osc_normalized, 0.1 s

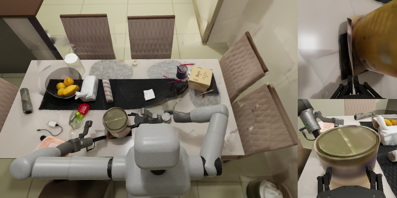R 324 160 173, 5 98 -19, 100 -5 2, 72. L 256 344 40, 42 -47 -77, 0 -85 52, 4. Camera -87 35 1220, 48 -1 -88, -2 -100 0

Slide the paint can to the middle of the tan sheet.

[-0.001, -0.012, -0.007, 0.000, 0.000, 0.000, -0.99, 0.002, 0.000, 0.001, 0.000, 0.000, 0.000, 1.00]
